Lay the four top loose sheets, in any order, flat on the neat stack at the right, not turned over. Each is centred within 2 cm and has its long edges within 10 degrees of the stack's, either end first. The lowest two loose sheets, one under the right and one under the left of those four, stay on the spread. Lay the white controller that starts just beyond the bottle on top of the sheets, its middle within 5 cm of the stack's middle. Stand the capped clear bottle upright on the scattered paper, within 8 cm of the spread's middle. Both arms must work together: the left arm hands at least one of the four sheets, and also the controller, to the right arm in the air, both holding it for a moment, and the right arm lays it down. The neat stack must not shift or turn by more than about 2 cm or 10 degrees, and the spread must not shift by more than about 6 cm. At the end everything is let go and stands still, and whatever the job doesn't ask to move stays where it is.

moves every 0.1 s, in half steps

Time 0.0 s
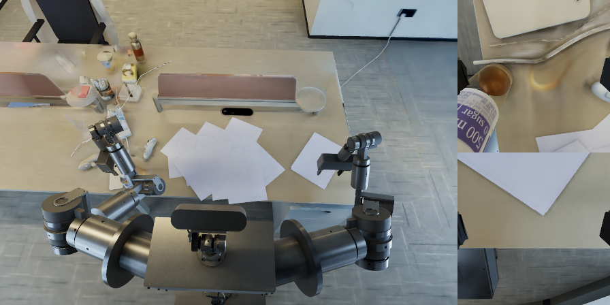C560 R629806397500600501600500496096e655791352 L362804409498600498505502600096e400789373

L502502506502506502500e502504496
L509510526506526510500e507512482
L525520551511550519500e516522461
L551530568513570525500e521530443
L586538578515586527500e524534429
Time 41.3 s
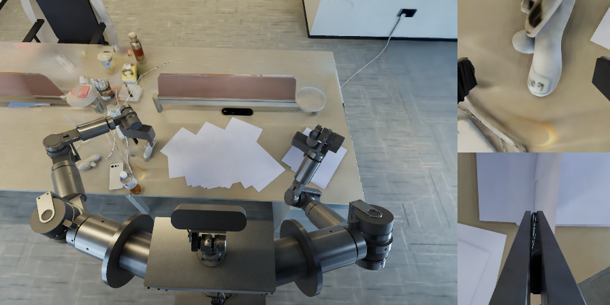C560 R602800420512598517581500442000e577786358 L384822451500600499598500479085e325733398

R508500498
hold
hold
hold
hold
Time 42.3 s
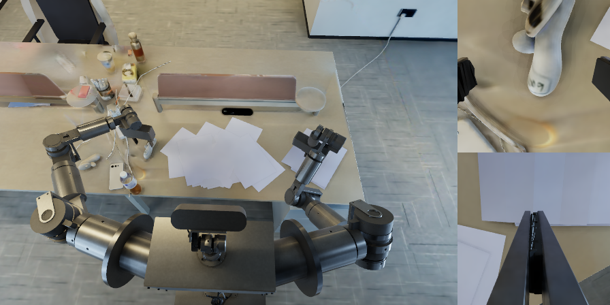C560 R603800420512598517581500441000e577786359 L384822451500600499598500479085e325733398

hold
hold
hold
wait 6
R500498500500500500528
R500498500500500500528
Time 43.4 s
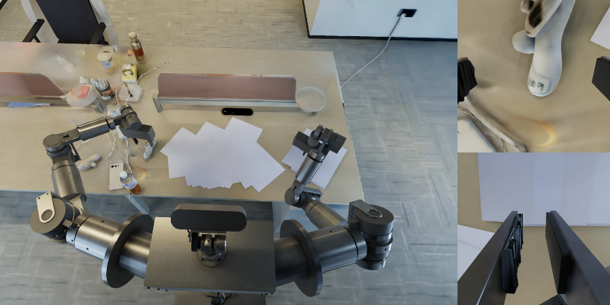C560 R603800420512598516581500441022e577786359 L384822451500600499598500479085e325733398

R500498500500500500511
hold
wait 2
R508504506502500498500e500500498
R533516522504500498500e502500500
R564532537506500500500e504500500
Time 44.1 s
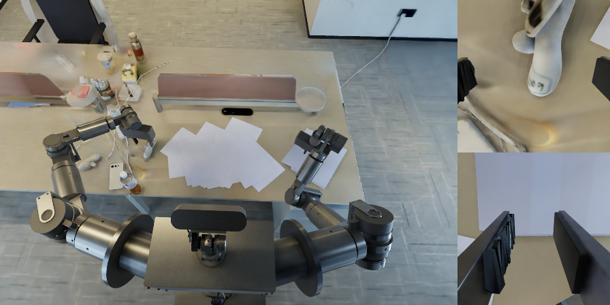C560 R608802424513597519581501441028e577786359 L384822451500600499598500479085e325733398

R588548544508502498500e506500500
R604562543508504496500e506502500
R614570534508504496500e508502500
R611574522506504494500e510502499
R599570511504504494500e508504500
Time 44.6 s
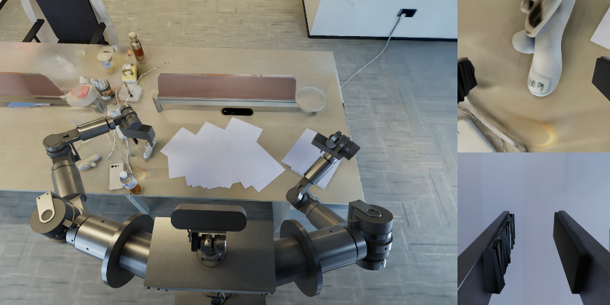C560 R637819433519595526579501439028e579786359 L384822451500600499598500479085e325733398

R576558502504504496500e506502500
R544536498e504502498
R516514497e502502500
R504504500
hold
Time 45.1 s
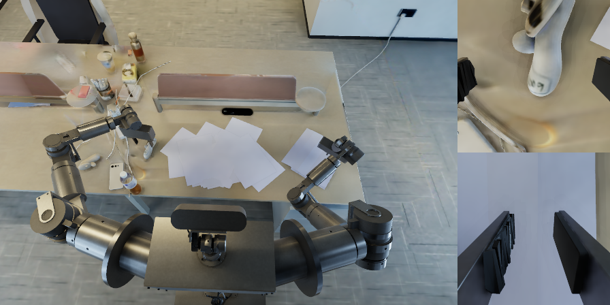C560 R646825434521594527578500438028e580787359 L384822451500600499598500479085e325733398

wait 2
R500518500e500506492
R500552500e501518478
R498560498e501520474
R498532496e499510486
R500506498
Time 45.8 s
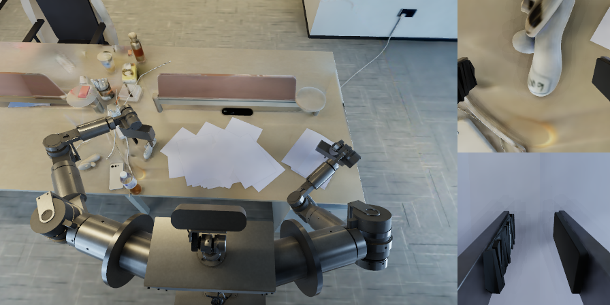C560 R646834433521594527578500438028e581790355 L384822451500600499598500479085e325733398

hold
hold
hold
R500500500500500498472
R500500500500500498472
R498500500500500500492
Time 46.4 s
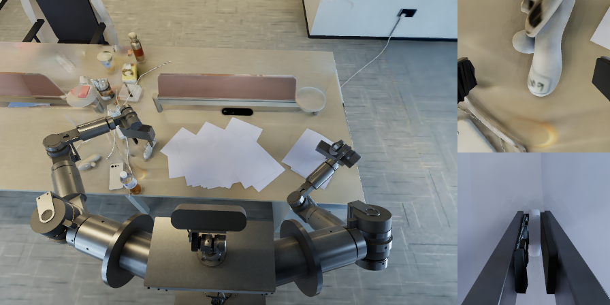C560 R646834433521594527578500438008e581790355 L384822451500600499598500479085e325733398

R500500500500500500492
R500500500500500500492
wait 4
R527494483500498500492e516506501
R576476450500494500492e546516504
R583472446500494500492e552518503
R545486474e528508503
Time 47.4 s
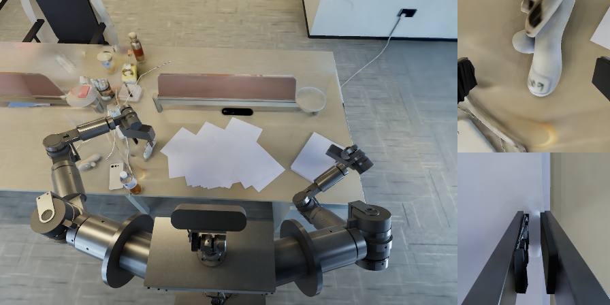C560 R657830426520594528581500441008e587792356 L384822451500600499598500479085e325733398

R512498493
hold
hold
hold
R500488500500498500540
R500476500500498500540
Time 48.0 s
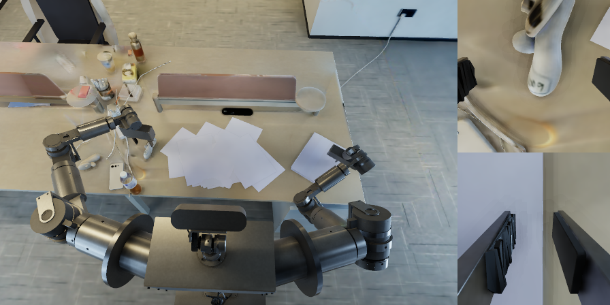C560 R658829425520594528581500441026e588792356 L384822451500600499598500479085e325733398

R500476502500500500540
R500488502500500500532
R500498500500500498519
hold
hold
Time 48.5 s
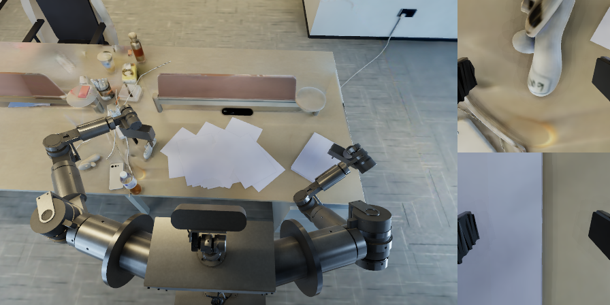C560 R658826425520594528581500441080e588791357 L384822451500600499598500479085e325733398

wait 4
L502532504500504500500e508512502
L502590510500510500500e522536503
L500602508500510502500e524542503
L498554500e512522501
L500512498
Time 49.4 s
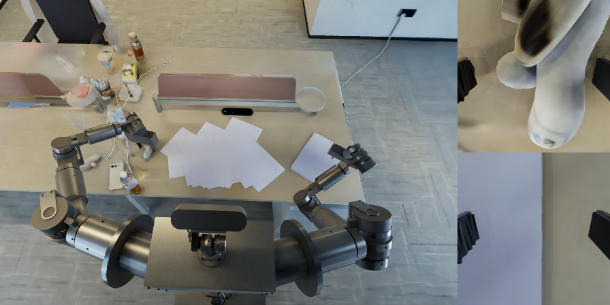C560 R658826425520594528581500441080e588791357 L385837452500600500596500473085e329739399

hold
hold
hold
L500500500500500500460
L500500500500500500460
L500500500500500500460
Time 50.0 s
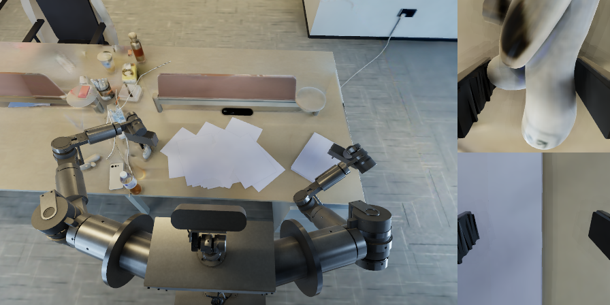C560 R658826425520594528581500441080e588791357 L385837452500600500596500473054e329739399

L500500500500500500460
L500500500500500500460
L500500500500500500460
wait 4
L500484500e494494498
L500456500e490482501
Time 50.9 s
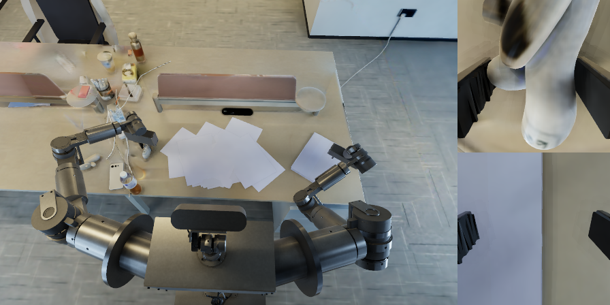C560 R658826425520594528581500441080e588791357 L385834452499600500596501473054e329739399

L500450502e488478501
L500474502e492488498
L500494500
hold
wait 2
L506500502500498500490e504500502
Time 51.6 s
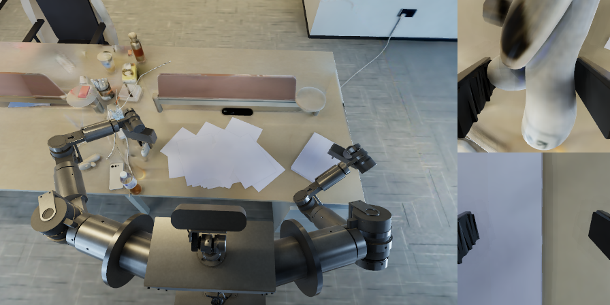C560 R658826425520594528581500441080e588791357 L385829452499600500596500473054e328736399

L526498507500492500490e523498511
L553494513498484500490e549494524
L577490516498476502490e574490532
L601486517498470502490e596488535
L623480516498468502490e616484534
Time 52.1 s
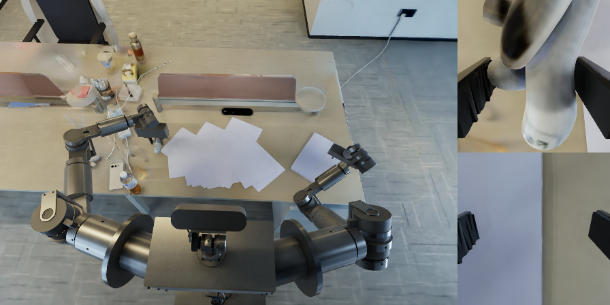C560 R658826425520594528581500441080e588791357 L404827456499600498600501495054e347734405

L639476511500464502490e632480529
L652470502500460504490e643478521
L662464492500458504490e653476508
L667460482502458502490e652474496
L667456472502458500490e647472485
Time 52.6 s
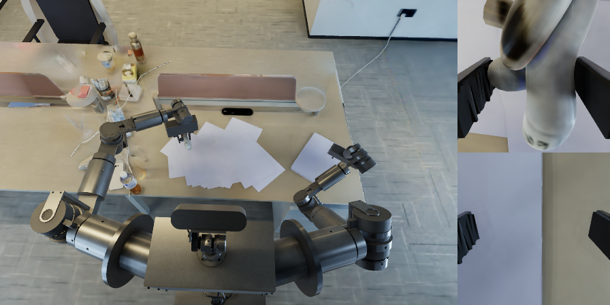C560 R658826425520594528581500441080e588791357 L445818455497600497593504535054e384728408

L662454460504460500490e641472473
L652454452504462500490e630474463
L638458449502466498490e616478458
L620462448502472498490e598480457
L596466453504476498490e576482462
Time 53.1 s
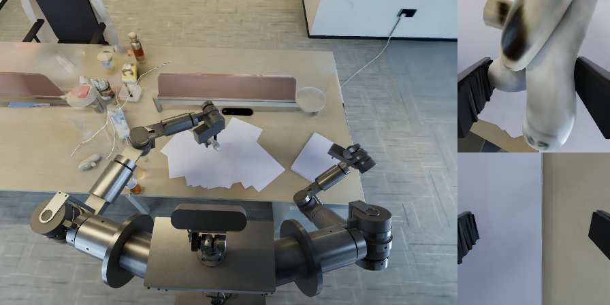C560 R658826425520594528581500441080e588791357 L481807442499600499577501564054e415722399

L570474462502482498490e553488471
L541486478500492498490e531494480
L516496491e510498494
hold
hold
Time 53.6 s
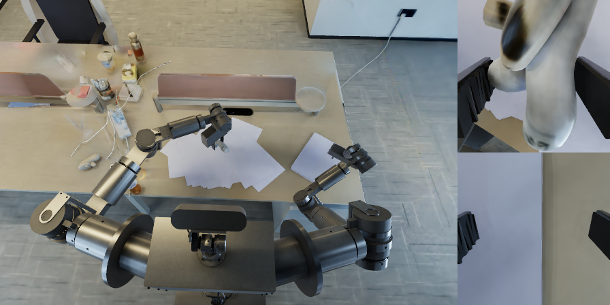C560 R658826425520594528581500441080e588791357 L489804438500600499573500569054e422720395

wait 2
R489496511502496500500e496500500
R452486534506484500500e486500495
R401476565510470499500e471500487
R348466586512456497500e459500480
R300456590516444497500e451500474
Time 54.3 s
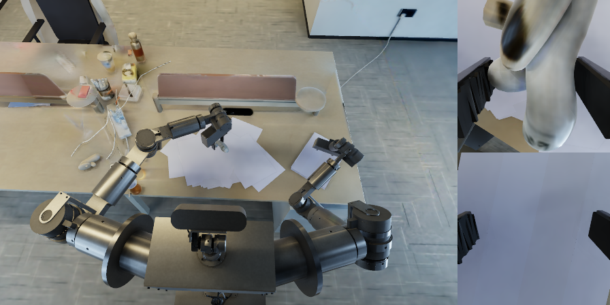C560 R632820441512591540594503465080e581791354 L489804438500600499573500569054e422720395

R256448580518436499500e444498467
R223444558518432499500e440496463
R201442529520430499500e440496459
R193442493518428501500e442496457
R202444459516430501500e446492459
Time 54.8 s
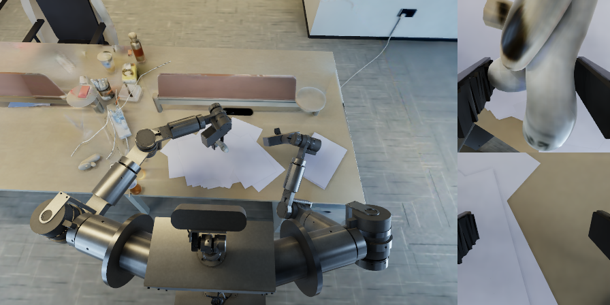C560 R555805449480582553595504530080e567790344 L489804438500600499573500569054e422720395

R224448432516436501500e450492458
R261456416512442501500e458494462
R309466413510452501500e466494470
R362474429508466502500e477496477
R422488456504480500500e485496487
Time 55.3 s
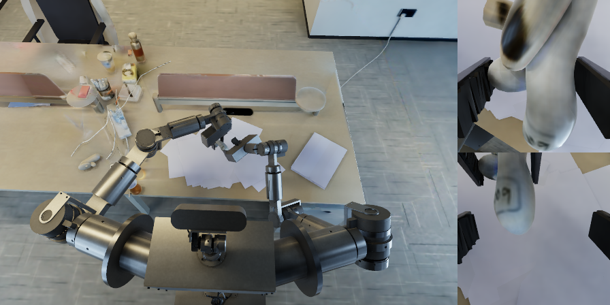C560 R505795430457577548575500566080e558789336 L489804438500600499573500569054e422720395

R473496483500492500500e494498496
R494498496
hold
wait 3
R491516510e502502500
R473544529e504502502
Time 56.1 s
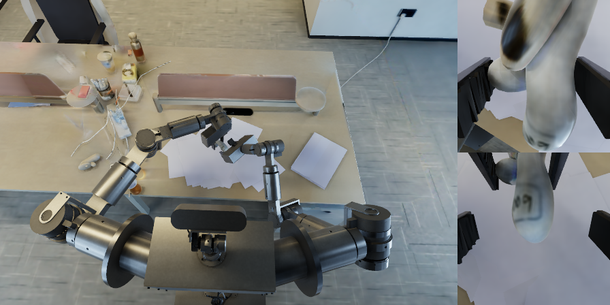C560 R499798430456577546572500569080e557788336 L489804438500600499573500569054e422720395

R473550529e504502502
R489526513e502502500
R498506502
hold
hold
hold
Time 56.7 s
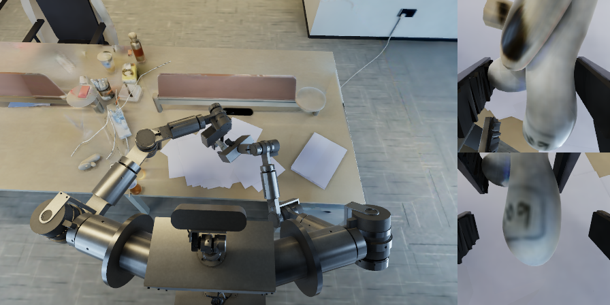C560 R497803433456577546572500569080e557788336 L489804438500600499573500569054e422720395

R500500500500500500460
R500500500500500500460
R500500500500500500460
R500500500500500500460
R502500500500500500460
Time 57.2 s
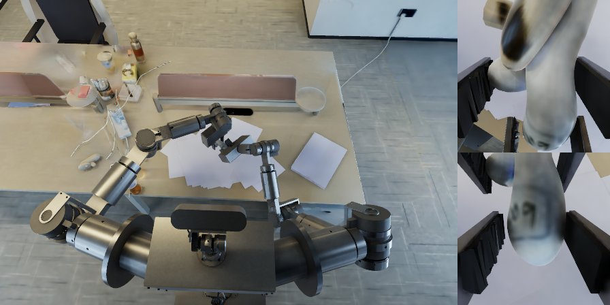C560 R496802433455577546572500569042e557788336 L489804438501600500572500569054e422720395

R502500500500500500460
R500500500500502500460
hold
hold
hold
hold
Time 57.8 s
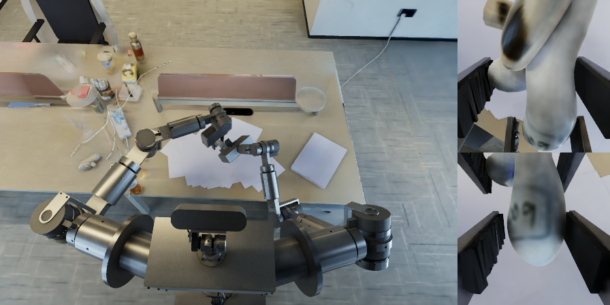C560 R496802433456577546573500569042e557788336 L489804438501600500573500569054e422720395

L500500500500500500527
L500498500500500500527
L500486500500500500517
L500476500
L500472500
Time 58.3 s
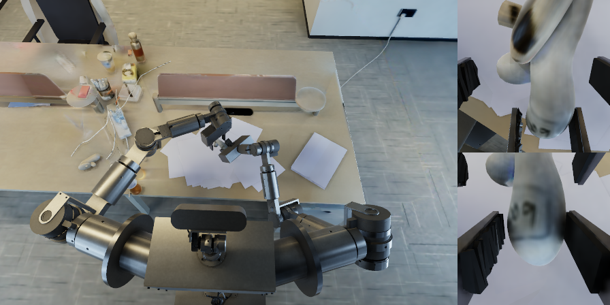C560 R497802433456577546573500569042e557788336 L489802438500600500573500569080e422719395

L500472500
L500472500
L500470500
L500470502
L502472502
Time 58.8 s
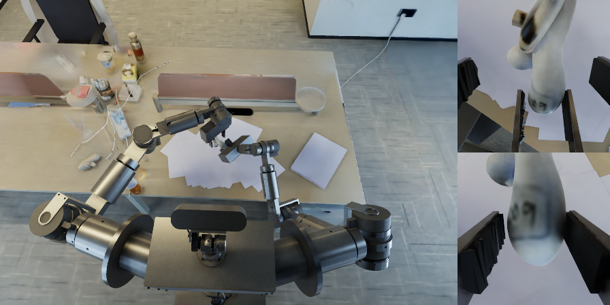C560 R497802433456577546573500569042e557788336 L488793438500600500573500569080e421714396

L502472500
L500470500
L500474500
L502488500
hold
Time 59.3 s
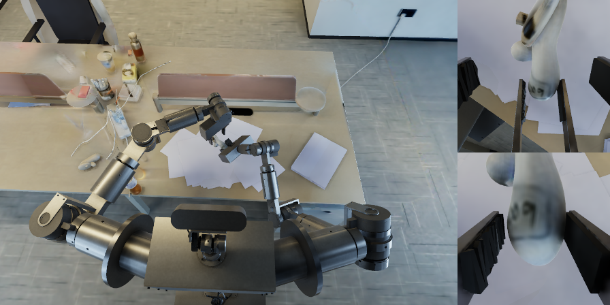C560 R497802433456577546573500569042e557788336 L489788438500600500573500569080e421711395

hold
hold
R508502504e504502502
R531508514500500498490e508502508
R562516529498500496490e513502513
R592522539496500494490e519502521
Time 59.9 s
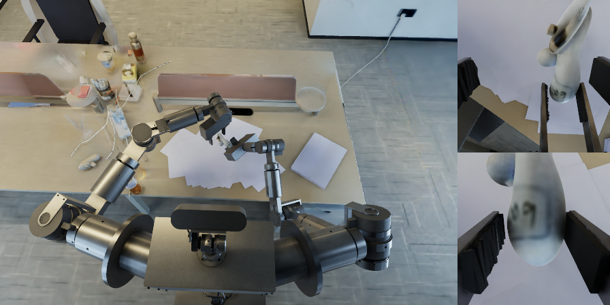C560 R504804436457578546573500569042e559789337 L489788438500600500573500569080e421711395

R618526546496502492490e525504527
R643528549496502492490e532504530
R663532546496502494490e538504536
R678534541494502496490e544504538
R690536531494502496490e550502542
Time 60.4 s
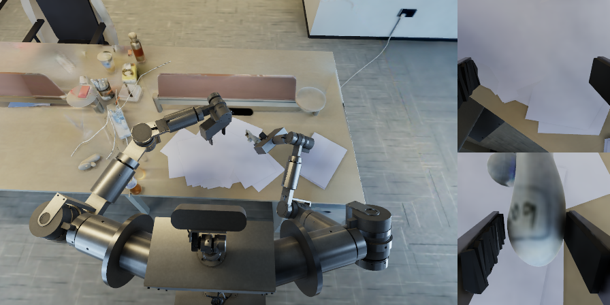C560 R548814448463583542573498569042e569790347 L489788438500600500573500569080e421711395

R695534518494502496490e554502541
R696532504e556500541
R694528494498500502490e560500539
R687526481498500504490e562498539
R675522469502502506490e562498535
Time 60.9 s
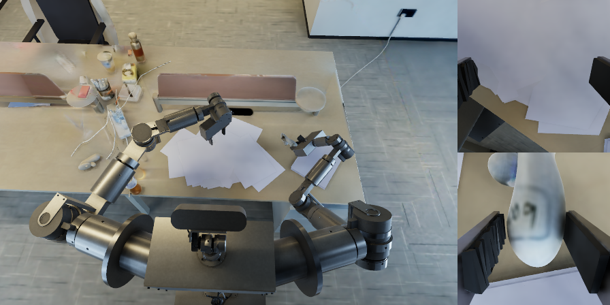C560 R595821447462584539572500569041e583790356 L489788438500600500573500569080e421711395

R660520462504502508490e560498529
R642516457504500506490e560496529
R624512456506502506490e555496523
R606510457508502506490e549496520
R586506460508502506490e543496516
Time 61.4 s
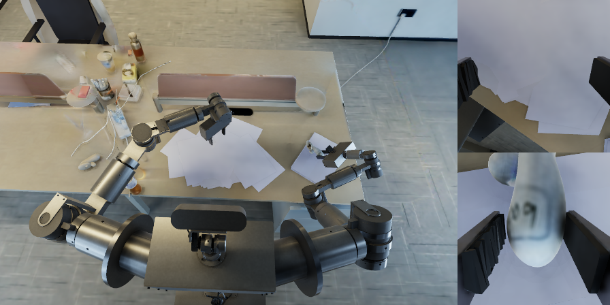C560 R633826434457579544572501569041e598789363 L489788438500600500573500569080e421711395

R566504467506502506490e537496512
R547502476504500504490e526496509
R525500487e514498505
R510500496e504500500
hold
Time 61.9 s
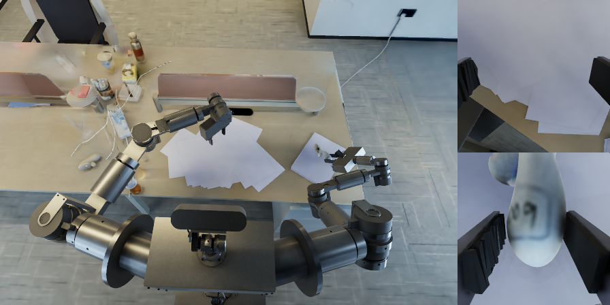C560 R642826430456577546573500569041e604789365 L489788438500600500573500569080e421711395

hold
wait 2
R498512500e496504494
R500536500e495510486
R500542500e495512486
R498522498e496506492
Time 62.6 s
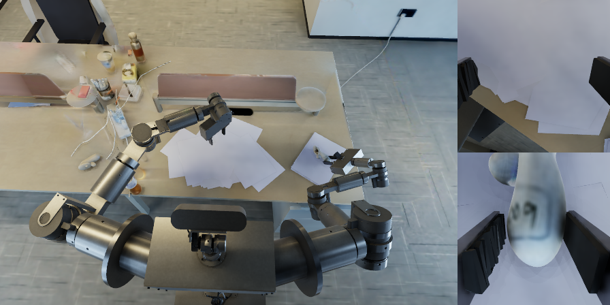C560 R642832430456577546572500569041e604790363 L489788438500600500573500569080e421711395

R498504498
hold
hold
hold
R500500500502500500535
R500498500502500500535
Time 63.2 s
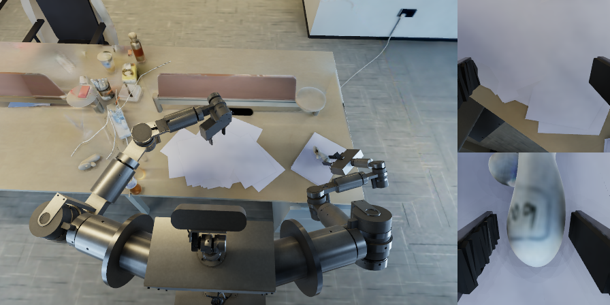C560 R642832430456577547572500569063e604790363 L489788438500600500573500569080e421711395

R500500500500500500524
hold
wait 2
R504482498e504496506
R516442493e517486517
R525402485e532478530
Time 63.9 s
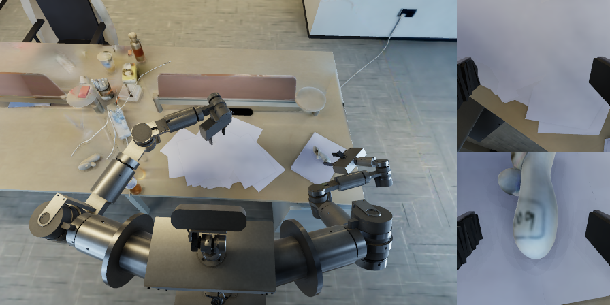C560 R643824428455577546572500569075e606788365 L489788438500600500573500569080e421711395

R529384479e538472534
R523394477e536472532
R515430483e523482521
R508472494e510492507
R502494500
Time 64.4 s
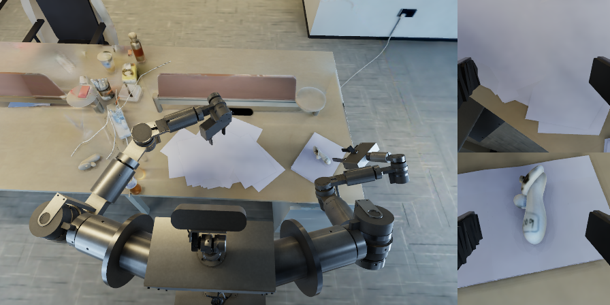C560 R647805424456577547572500569075e612784371 L489788438500600500573500569080e421711396

hold
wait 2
L494502500e496500502
L476506499494500500500e479502513
L450510499486500501500e455506526
L428512496482502499500e428508538
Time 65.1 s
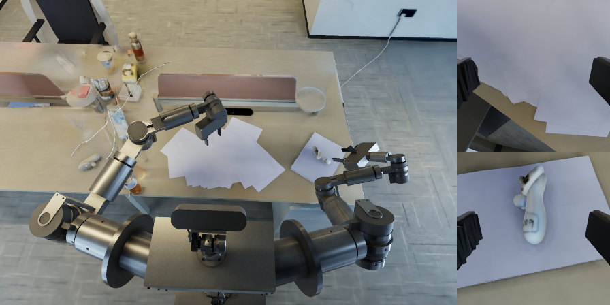C560 R647805424456577547572500569075e612784371 L481790437500600493573505568080e413712399

L407512491478504495500e400512547
L391508485476506493500e380514548
L377504478474506491500e364518541
L364496471471506489500e349522532
L356488461473508487500e337524520
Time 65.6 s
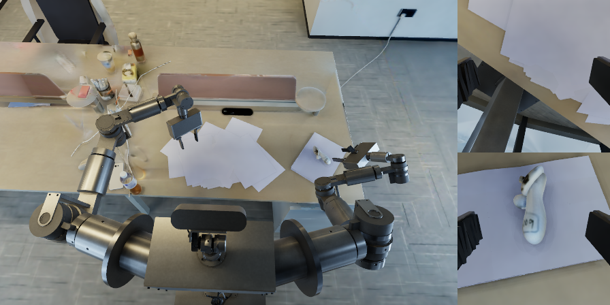C560 R647805424456577547572500569075e612784371 L453791432505595471578514561080e383716409

L351482451475510485500e326526505
L347476444479510483500e323528487
L349472436483510481500e320530469
L352470427485510481500e329530453
L358472421489510483500e341530438
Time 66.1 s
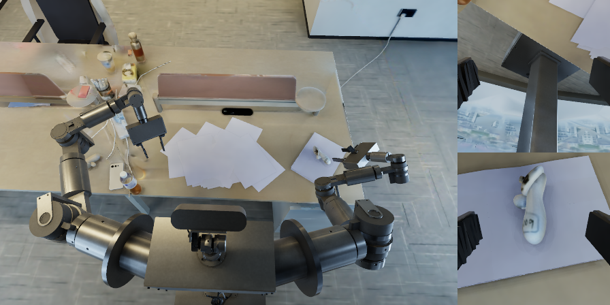C560 R647805424456577547572500569075e612784371 L410783412516586451587511548080e334724403

L368474419493508482500e354528427
L380478420495508484500e372526422
L394482423497508488500e392522423
L412486428500506492500e412518426
L431490439502504494500e433516437
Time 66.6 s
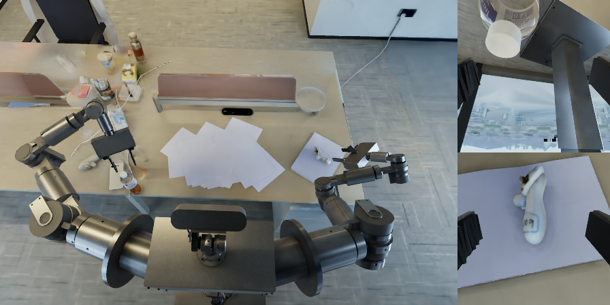C560 R647805424456577547572500569075e612784371 L382778392522582447591502541080e305730384

L452494456502504494500e452512452
L473496475e475506471
L490498491e492502490
hold
hold
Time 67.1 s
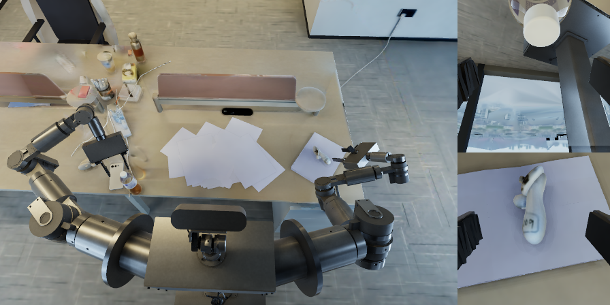C560 R647805424456577547572500569075e612784371 L376777387523582447592500540080e299731378

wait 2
L502526502e500508498
L504574506e500520494
L500582502e500522492
L498542496e498512496
L498510498
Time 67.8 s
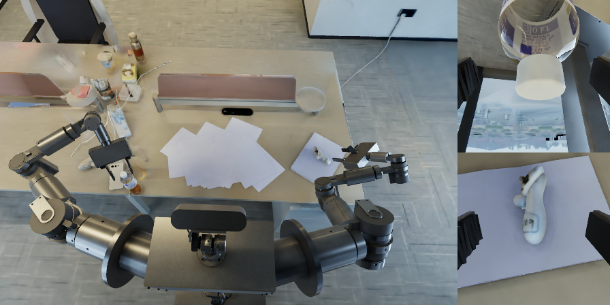C560 R647805424456577547572500569075e612784371 L377790387523582447592500540080e298735377

hold
hold
hold
L500500500500500500460
L500500500500500500460
L500500500500500500460
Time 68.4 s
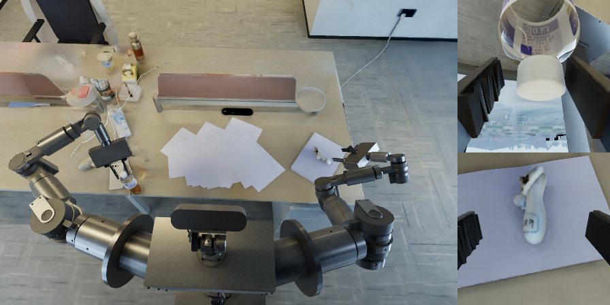C560 R647805424456577547572500569075e612784371 L377790388523582447592500540037e298735377

L500500500500500500460
L500500500500500500471
L500500500500500500472
L500500500500500500472
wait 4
L500480500e502494502
L500448500e502486508
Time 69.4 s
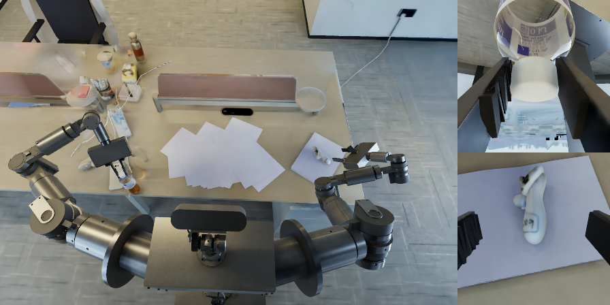C560 R647805424456577547572500569075e612784371 L377787387523582447592500540029e298734377

L502442502e502484508
L502470502e502492504
L500494502
hold
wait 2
L508500510500498500490e506500508
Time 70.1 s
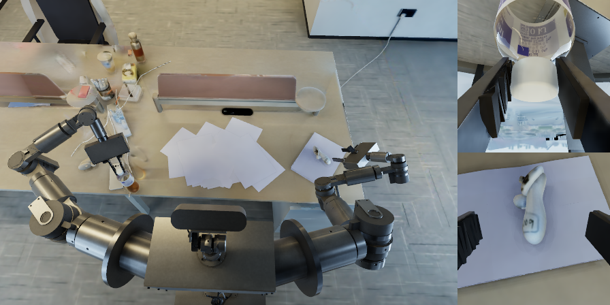C560 R647805424456577547572500569075e612784371 L377781388523582447591500540029e300732380

L534502540502488502490e523498525
L568502577506476504490e546496548
L602502609508468504490e571494565
L633500632508460504490e596494577
L659500642508454504490e618496580
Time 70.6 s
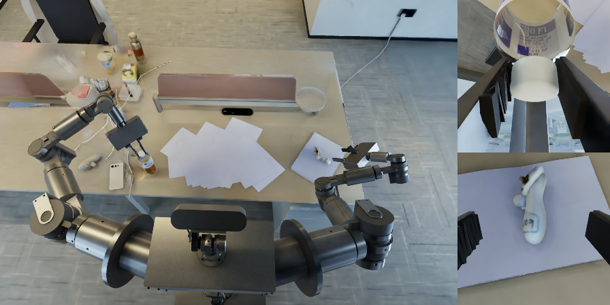C560 R647805424456577547572500569075e612784371 L403782416534586462575499566029e318731393

L680498645506450502490e638498577
L695498640504446498490e652500568
L705498626502446496490e661502554
L704498606498448494490e666502540
L694500584496452494490e661504522
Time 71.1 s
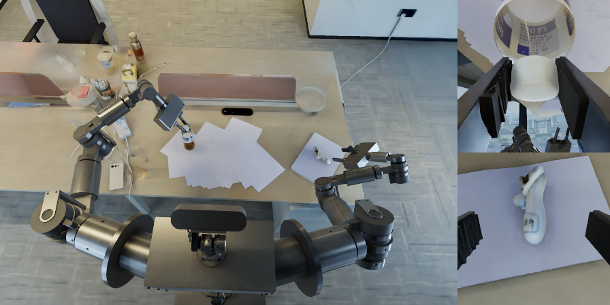C560 R647805424456577547572500569075e612784371 L450781449550585483537497593029e354731408

L679504563496456494490e653504508
L658504544496462492490e632504495
L627506526496470494490e610504490
L593506513496478496490e583502488
L554502505496488498490e550500491
